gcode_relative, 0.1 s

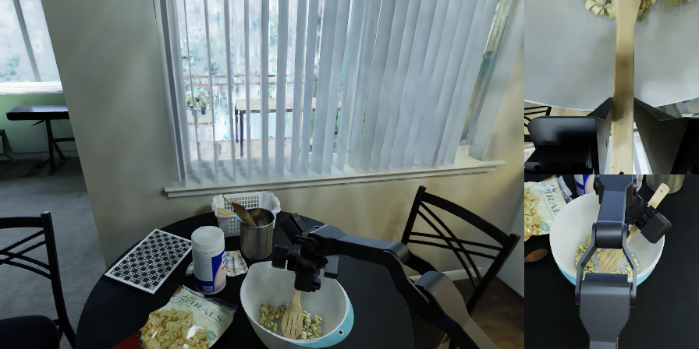R 594 177 167, 58 -18 -80, 42 90 10, 18. Camera -98 517 818, 87 -26 -41, -28 -96 2

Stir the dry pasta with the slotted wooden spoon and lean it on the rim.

G91 G1 X2.3 Y2.1 Z-0.7 A-0.1 B-0.2 C0.9 S0.0
